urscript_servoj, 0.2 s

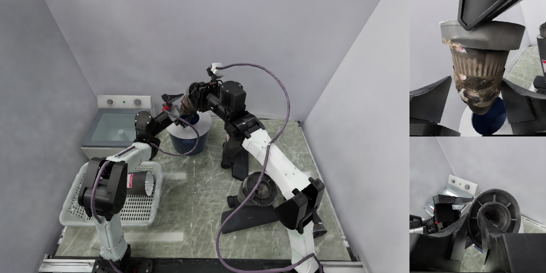R joints 37 124 131 -10 -5 11, 502 95 399, 75 66 -4, 64 -74 -20, 22. L joints -8 113 76 58 40 18, 542 124 317, 61 -74 28, -56 -65 -51, 87. Camera -60 33 867, 63 2 -78, 6 -100 2
servoj([0.6381, 2.1575, 2.2880, -0.1716, -0.0869, 0.1981]) # right
rq_move(192) # right
servoj([-0.1420, 1.9714, 1.3229, 1.0179, 0.7068, 0.3207]) # left
rq_move(0) # left

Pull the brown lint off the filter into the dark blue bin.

rq_move(255) # right
servoj([-0.1438, 2.0051, 1.3331, 0.9953, 0.7083, 0.3404]) # left
